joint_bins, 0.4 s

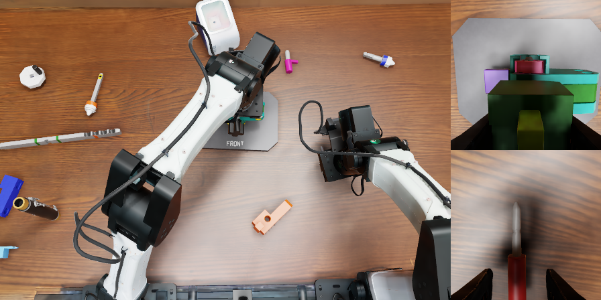R joints 6 91 46 -35 -2 -7, 291 -215 27, 21 4 -98, 22 -98 1, 40. L joints -33 123 109 -64 -8 -30, 406 9 119, 26 -1 -97, -6 -100 -1, 46. Camera 49 44 896, 31 -1 -95, -2 -100 0

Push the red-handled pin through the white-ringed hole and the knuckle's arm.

129 126 127 129 129 130 104 128 128 128 128 128 128 0
